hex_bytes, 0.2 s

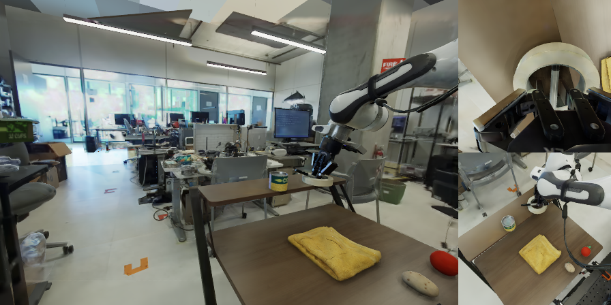R 362 218 742, -28 96 9, 7 11 -99, 29. Camera 368, 1 17 99, 100 -3 0

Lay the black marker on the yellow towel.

8007E880A8147FA7FEB43
